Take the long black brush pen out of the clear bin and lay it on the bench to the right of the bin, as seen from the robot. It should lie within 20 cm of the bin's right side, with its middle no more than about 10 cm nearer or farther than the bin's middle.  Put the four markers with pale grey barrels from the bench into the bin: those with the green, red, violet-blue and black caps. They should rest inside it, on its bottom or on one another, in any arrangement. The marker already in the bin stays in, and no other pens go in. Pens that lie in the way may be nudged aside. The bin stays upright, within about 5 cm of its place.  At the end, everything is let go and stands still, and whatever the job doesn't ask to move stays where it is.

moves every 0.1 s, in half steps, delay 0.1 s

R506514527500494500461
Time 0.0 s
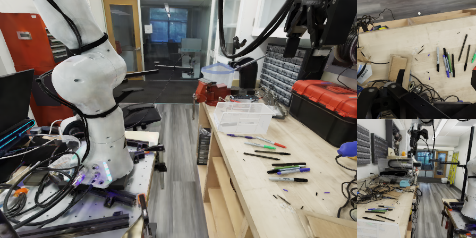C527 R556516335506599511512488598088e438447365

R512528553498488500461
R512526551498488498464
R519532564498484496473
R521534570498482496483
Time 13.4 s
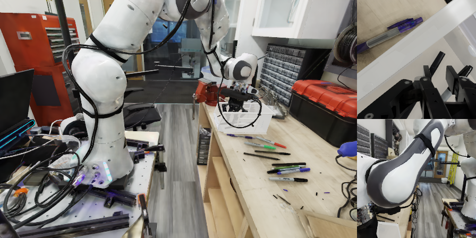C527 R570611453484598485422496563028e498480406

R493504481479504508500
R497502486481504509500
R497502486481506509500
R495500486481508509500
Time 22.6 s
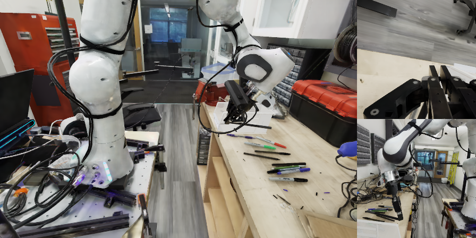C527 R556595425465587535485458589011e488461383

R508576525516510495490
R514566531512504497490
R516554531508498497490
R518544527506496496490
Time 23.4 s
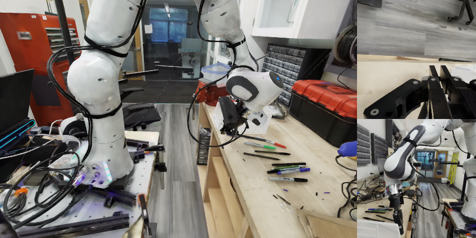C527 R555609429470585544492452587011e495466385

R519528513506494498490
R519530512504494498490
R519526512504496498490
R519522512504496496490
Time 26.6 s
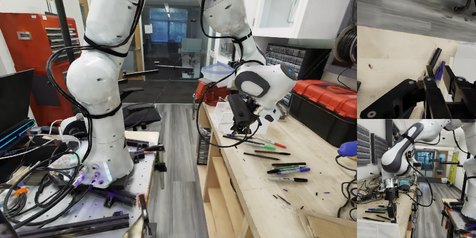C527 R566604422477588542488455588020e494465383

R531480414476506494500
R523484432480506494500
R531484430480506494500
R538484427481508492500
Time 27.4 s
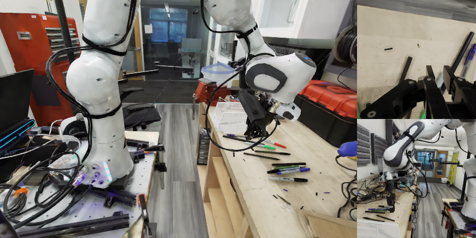C527 R575599402484594531490467594021e492463380

R555492416477508490506
R545496431481508492500
R548498429479508492500
R552502424479510490500
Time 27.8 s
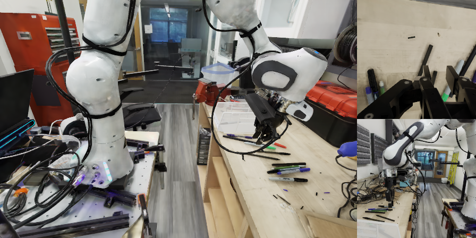C527 R580597393488596525492474596028e492463378

R561504414475510490500
R551508432479508492500
R554512430479508492500
R560518426477508492500
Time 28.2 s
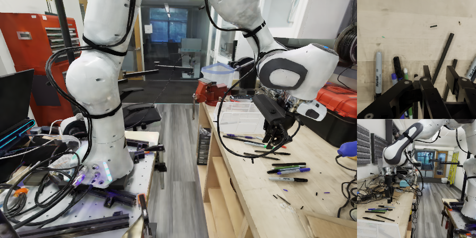C527 R585595383492598519494481598028e493463377

R562520421477510492500
R556518430479508492500
R551524438481508492500
R546528447480506494500
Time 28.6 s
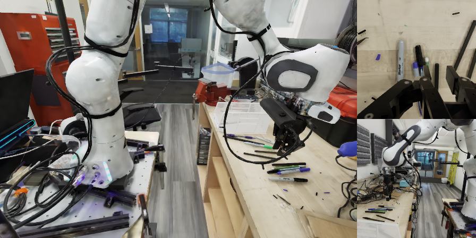C527 R591596373495599512497488599028e495465377

R542530453482506495500
R539530459482506495500
R537528465484506495500
R533524468486504495500
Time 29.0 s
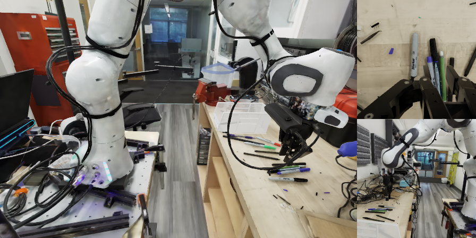C527 R594598368497600508499492600028e498468377

R530522470486504495500
R530520470486504495500
R528518470486504495500
R528518472486504495500
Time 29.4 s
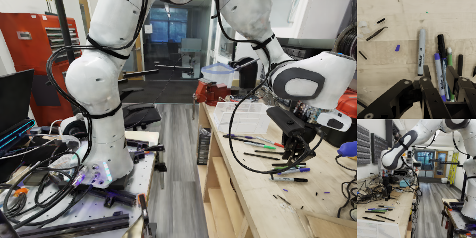C527 R596600365498600505501495600028e500469378

R526516478488502495500
R521512484490502497500
R519510485490502497500
R519510487490502497500
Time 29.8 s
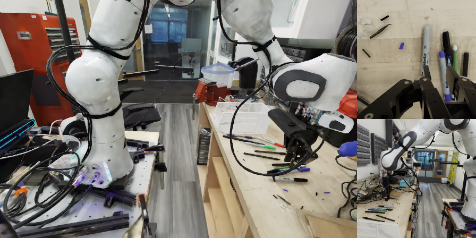C527 R597601364498600504501496600028e500470378

R517508487490502497500
R517510487492502497500
R515510489492502497500
R511508493
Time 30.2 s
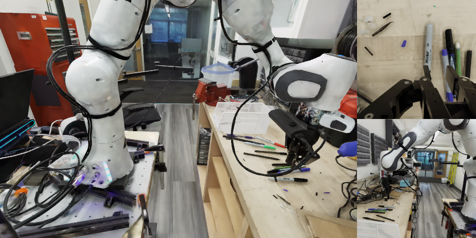C527 R599601363499600502502498600028e501471378

R506504496
hold
hold
R498496502
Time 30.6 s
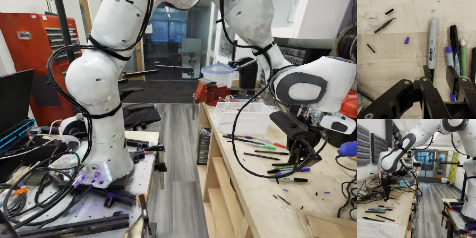C527 R600603362500600500502500600028e502472378

R498498502
R496498502
R496498502
R496498502
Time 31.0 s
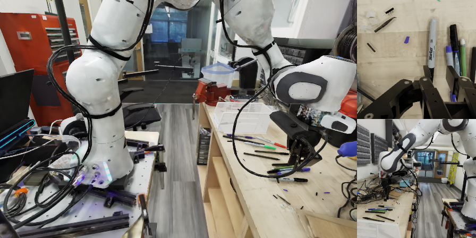C527 R600603362500600499502501600028e502472378

R496498502
R496498502
R496498502
R496522498
R496542496
R496548496
R500556496
R502554500
R506548504
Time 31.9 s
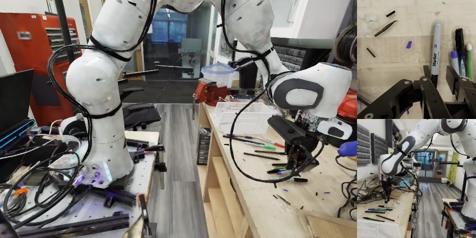C527 R599608361499600498502502600028e504474379

R506538506506502498500
R508532507506502498500
R510528505506502496500
R512522505506502496500
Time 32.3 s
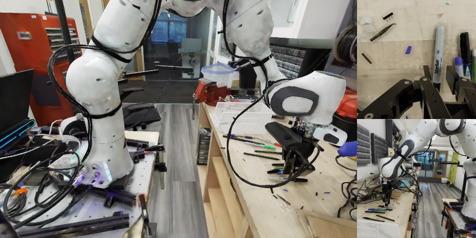C527 R598613361499600497502503600028e506476380

R510524505506502498500
R510526505508500499500
R510524505508500499500
R512520505508500499500
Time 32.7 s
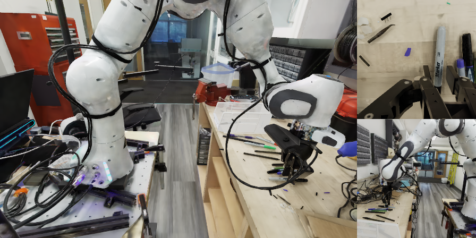C527 R598615361499600497503503600028e507477380

R514516505506500498500
R514512505506500496500
R514512505506500496500
R512510505506500496500
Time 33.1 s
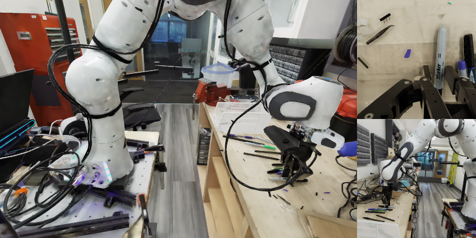C527 R598616361499600497503503600028e507478379

R512510505506500498500
R510510503506498498500
R508506501
R506504500
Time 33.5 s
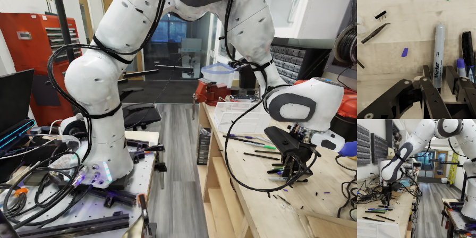C527 R599617362500600499504501600028e508479379

hold
hold
hold
hold
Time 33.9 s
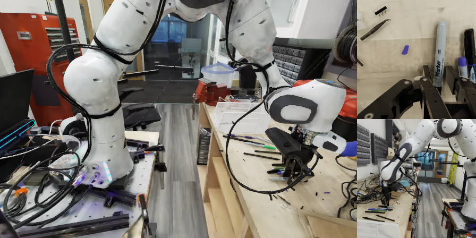C527 R600617362500600500503500600028e508479378

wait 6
R498500500
R498502500
R498502500500500500472
R498502500500500500472
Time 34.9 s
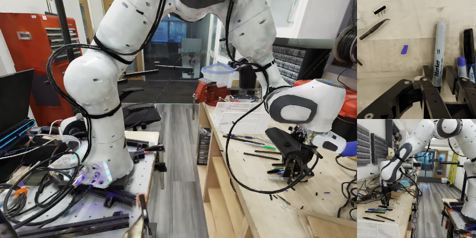C527 R600617362500600500502500600027e508479378

R498502500500500500475
R496502500500500500485
R496502500500500500489
R496502500500500500489
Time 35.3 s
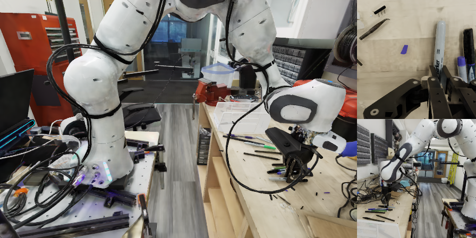C527 R600617362500600500502500600011e508479378

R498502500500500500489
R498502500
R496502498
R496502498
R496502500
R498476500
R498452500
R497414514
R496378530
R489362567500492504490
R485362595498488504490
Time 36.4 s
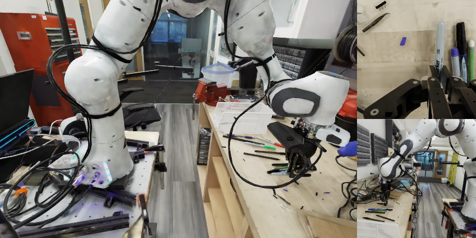C527 R602610364502600501501499600011e506476379

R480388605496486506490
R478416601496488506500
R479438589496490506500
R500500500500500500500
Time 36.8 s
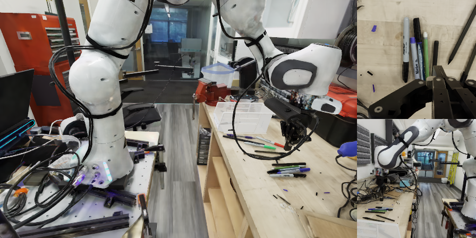C527 R601595380502600502492498600000e498469382

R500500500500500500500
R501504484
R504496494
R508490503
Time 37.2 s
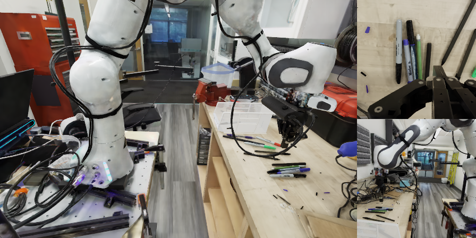C527 R600596382501600502491498600000e498468383

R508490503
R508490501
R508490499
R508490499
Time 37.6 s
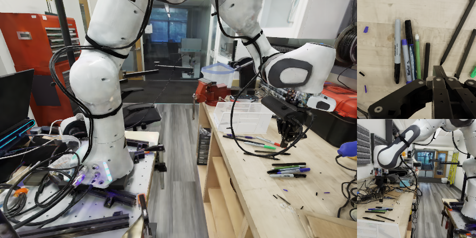C527 R600596383501600503491497600000e498468383

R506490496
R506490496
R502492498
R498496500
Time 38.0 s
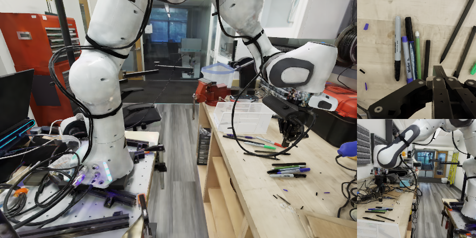C527 R602595382502600503491497600000e498468382

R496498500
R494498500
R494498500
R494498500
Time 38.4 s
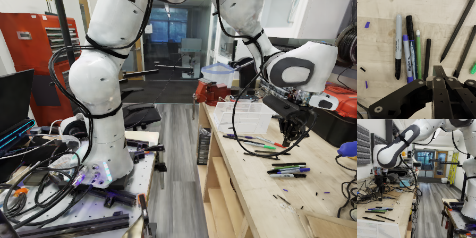C527 R602595382502600503490498599000e498468382

R507502485500504502527
R521506467498504502527
R538512449498506502524
R551520440498506504515
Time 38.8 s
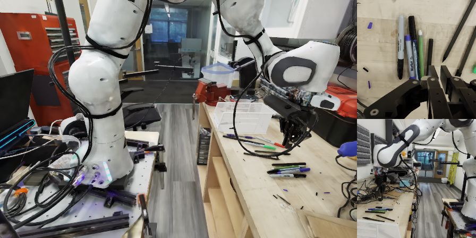C527 R602594380502600503491498600016e498469381

R555528440496504504506
R545530459
R542534469
R538532477
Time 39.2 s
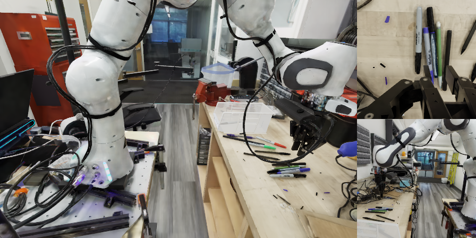C527 R607595372501600502496499600027e502472379

R534530479498498502500
R532528478
R528526480
R527524482
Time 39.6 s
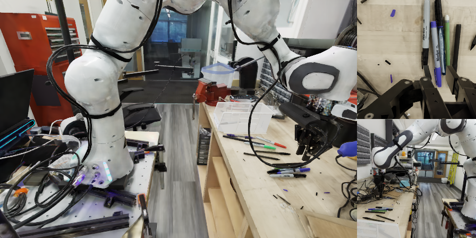C527 R610597369501600501497499600027e505475379

R525524484
R525524486
R523524488
R519522491
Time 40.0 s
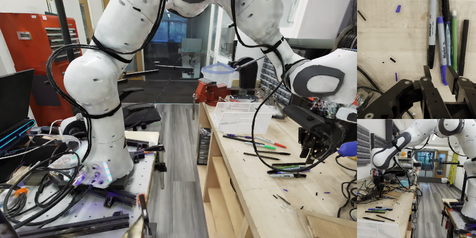C527 R612598366501600500498500600027e507477378

R516518497
R514516501
R512514503
R510514503
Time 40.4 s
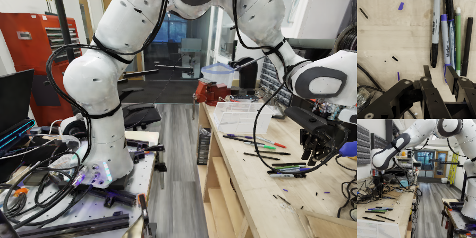C527 R613599365501600500498500600027e508478378

R510516503
R510514501
R508512501
R506506500
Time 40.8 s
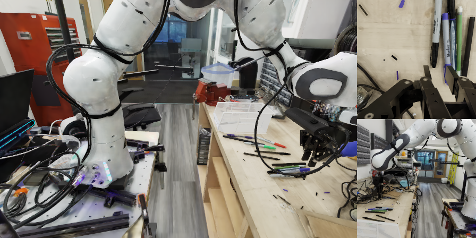C527 R614600366500600500495500600027e508479378

hold
hold
R498496500
R498496500
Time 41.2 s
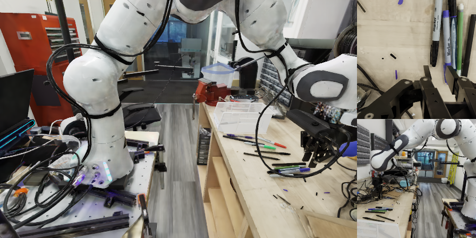C527 R615601366500600501495499600027e509481378

R496498500
R496498502
R496498502
R496498502
R496498502
R496498502
R502524504498502502500
R510550505
R512570505
R516584505498504500500
R520574504
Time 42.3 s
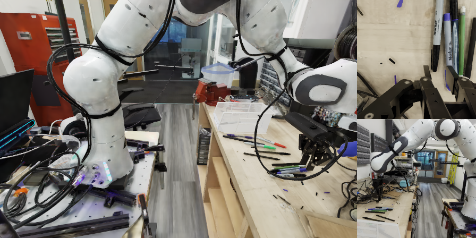C527 R613607366498600500495500600027e511483378

R524560504
R524544504498504494500
R524534504498504494500
R522524504500504494500
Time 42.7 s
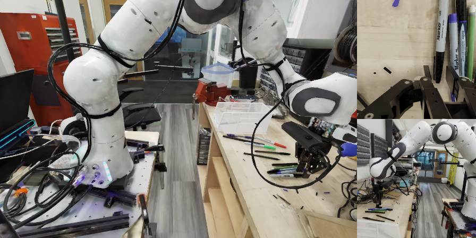C527 R614614366497600500495500600027e514487379

R520518504500504494500
R520514496500510494493
R519512487500518494493
R517512481498524494495
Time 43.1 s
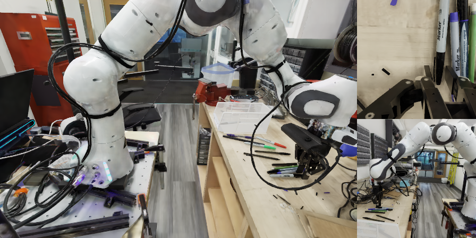C527 R614615366497600500496500600023e514488379

R518512473498528494500
R513512481498522496500
R511510489498514496500
R498510496498510496500
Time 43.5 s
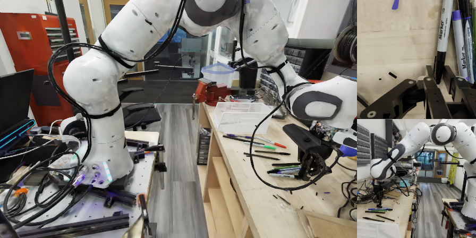C527 R614615363497600500505500600020e514488378

R486510501498508496500
R470510502498508496500
R460508505498508496500
R463502507498506496500
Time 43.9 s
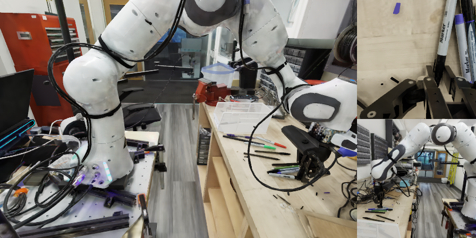C527 R611617363497600500506500600020e514488379

R465494509498506494500
R465494509498506496500
R465494507498506496500
R469494508498506496500
